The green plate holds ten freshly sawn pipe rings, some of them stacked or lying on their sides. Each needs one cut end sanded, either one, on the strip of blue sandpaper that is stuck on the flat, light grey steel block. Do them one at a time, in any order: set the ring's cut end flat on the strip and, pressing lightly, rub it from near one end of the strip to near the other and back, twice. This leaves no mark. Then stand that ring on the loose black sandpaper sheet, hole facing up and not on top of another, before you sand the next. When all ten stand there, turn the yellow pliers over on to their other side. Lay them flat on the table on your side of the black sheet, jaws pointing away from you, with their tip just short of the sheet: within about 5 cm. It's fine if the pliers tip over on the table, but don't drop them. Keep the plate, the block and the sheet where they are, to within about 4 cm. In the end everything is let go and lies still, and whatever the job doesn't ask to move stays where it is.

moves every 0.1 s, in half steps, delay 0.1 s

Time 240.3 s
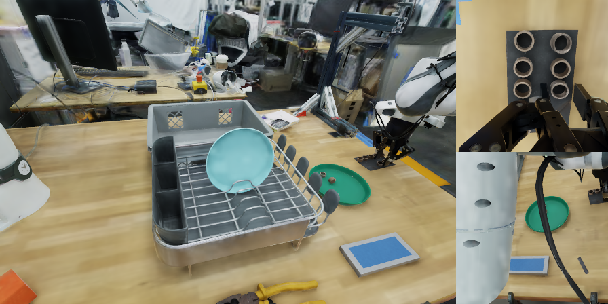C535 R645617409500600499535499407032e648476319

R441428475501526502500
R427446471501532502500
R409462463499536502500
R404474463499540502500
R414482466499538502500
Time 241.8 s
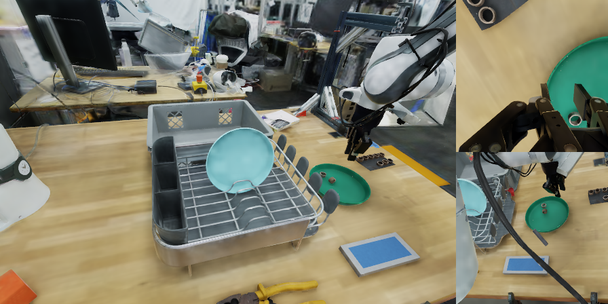C535 R604605396501600498481498402032e629465310

R425510484505536503500
R432512488505534503500
R442514492505530503500
R453522497505526503500
R465528502505522503500
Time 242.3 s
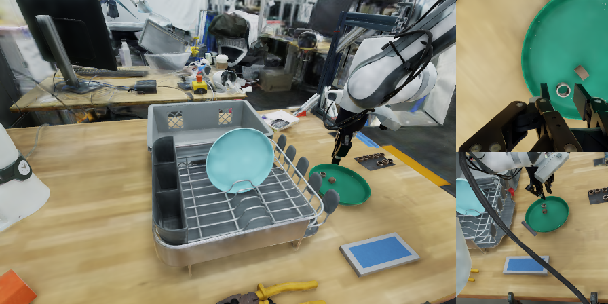C535 R590606391501600498463498407032e622466309

R474532505505520503500
R479534508505516503500
R479532508505514503500
R477530508505514503500
R476528509505514503500
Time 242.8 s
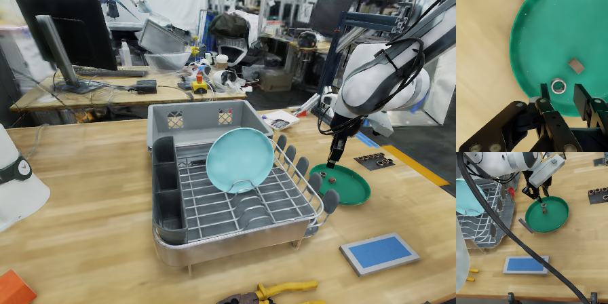C535 R588609390501600498457499410032e620467309

R476526511505514503500
R479522512505510503500
R483518513505508503500
R485516515505508503500
R486514516505508503500
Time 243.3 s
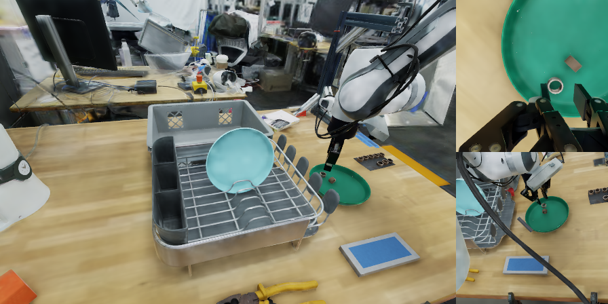C535 R587611389502600498455499411032e619468309

R486514516505508503500
R485514515503506503500
R487512512503504503500
R491510511
R494506510
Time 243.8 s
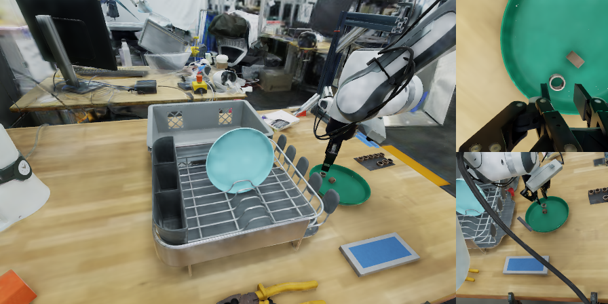C535 R586612391500600500452500412032e618469310

R497502505
R501498502
hold
R501496498
R501496498
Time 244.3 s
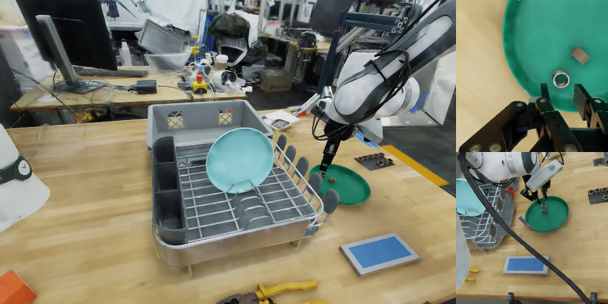C535 R585613392500600500452500412032e618470311

R501496498
R501496498
R501496498
R501496498
R501496498
R501496498
R501496498
R501496498
R501496498
R501496498
R501498496
R501498496
R501500496
R501500496
R503512495
R503520495
R503526495
R501530496
R501532498
R500536500
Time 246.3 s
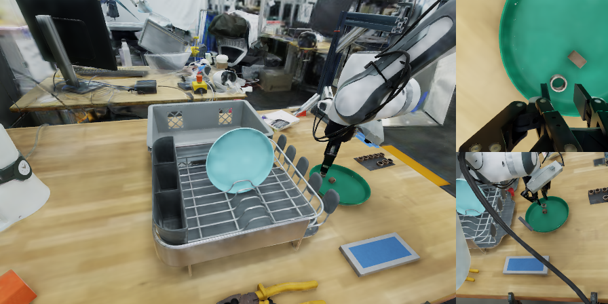C535 R586614390500600499452499412032e618470311

R499532504
R499532504
R499530504
R497526505
R498522507
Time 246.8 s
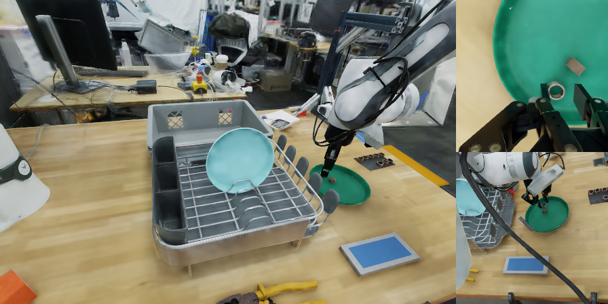C535 R586617389501600498452499412032e617471311

R496520509
R496518509
R496518509
R498516507
R497512505
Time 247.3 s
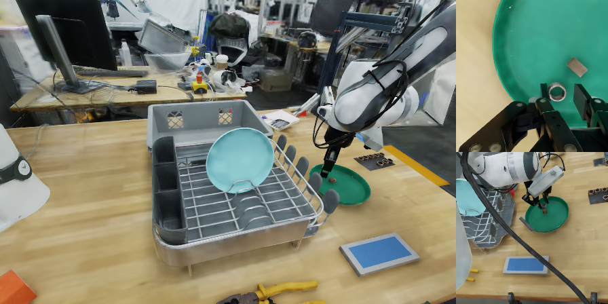C535 R586619389500600500452500412032e617472312

R499506504
R499502504
R499498504
R499496504
R499498504
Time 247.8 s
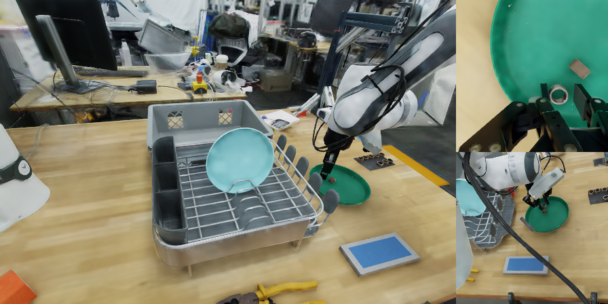C535 R586620389500600500452500412032e617473313

hold
hold
hold
hold
hold
R501500498498500499468
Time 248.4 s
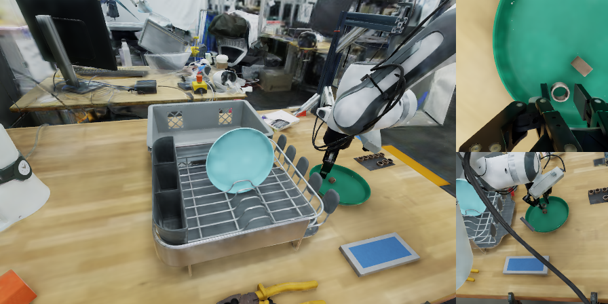C535 R586619390500600500452500412032e617473313

R502500499498500499468
R502500499498500499470
R501500498498500499481
R501500498498500499481
R501500498500500500482
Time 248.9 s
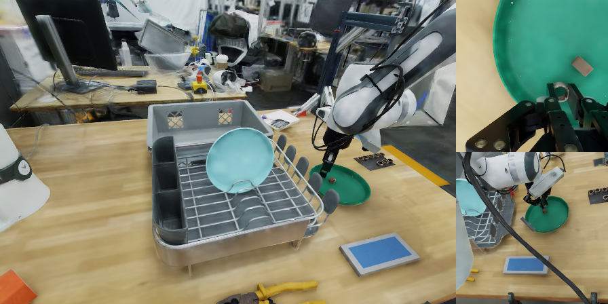C535 R586619390500600500452500412018e617473313

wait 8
R500472500
R500446500
R509432474
R520424445500496500490
R528426422
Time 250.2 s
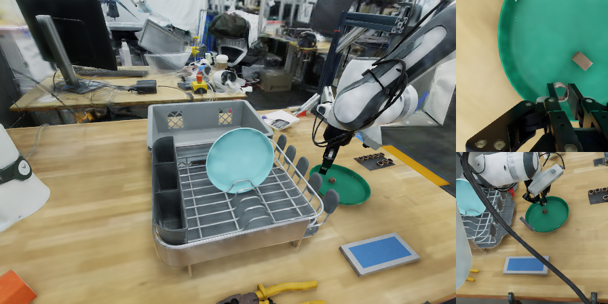C535 R585616391500600501452501412018e617471311

R534438401498494499490
R536450392498492499490
R537460388500492500490
R528470415502494501490
R526474416502494501490
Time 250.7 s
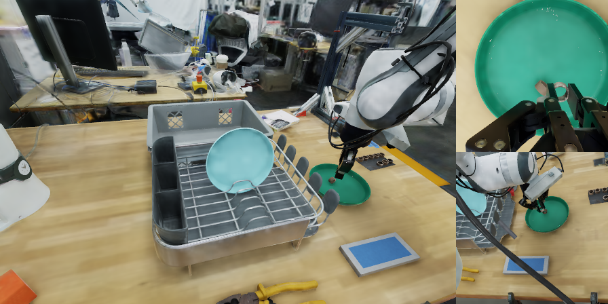C535 R591609376501600498455499411018e621460303

R525476412502494501490
R527476405502492501490
R522478423504494501490
R523478421505494503490
R525478418505492503490
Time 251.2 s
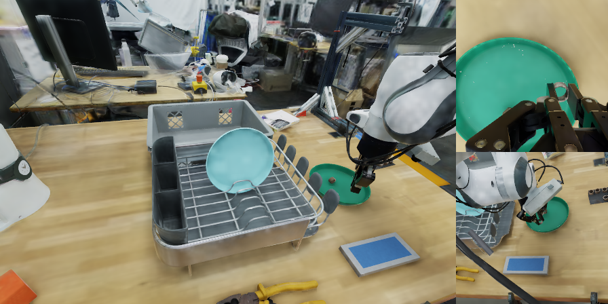C535 R596608361501600498458498409018e623454295

R530482406504492501490
R523480427504494501490
R524482425504494501490
R525484420505492503490
R528488409505492503490
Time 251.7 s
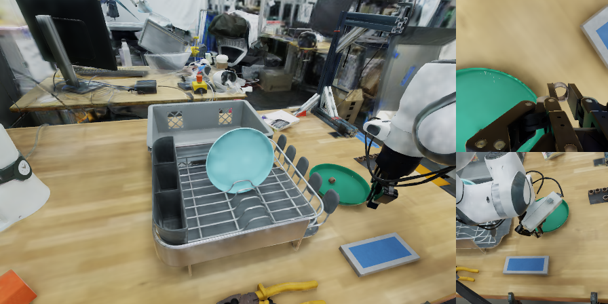C535 R601609348501600498461498408018e625450290

R521488428505494503490
R524492429504494501490
R523496433505494503490
R523500433505494503490
R520500438505494503490
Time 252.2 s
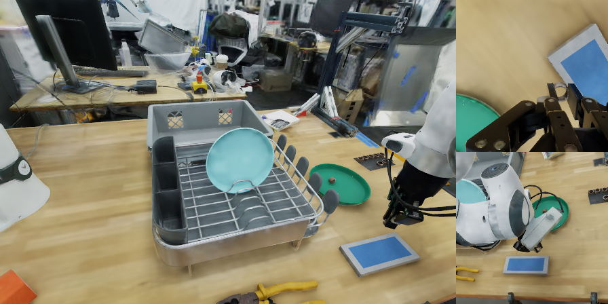C535 R605610335501600498464498407018e627448286

R514496454504494501490
R508500471504496501490
R504504484504496501490
R502508491
R502514493
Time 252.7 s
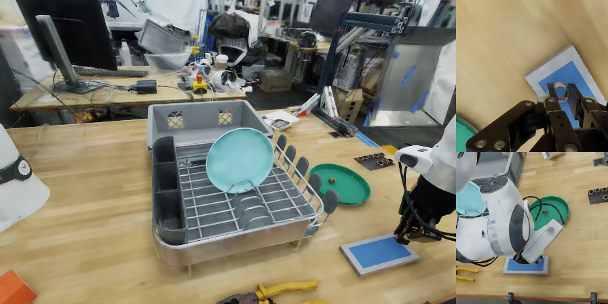C535 R608613327501600498467498406018e627447286

R500518494
R500522494
R498522494
R499520496
R498514499
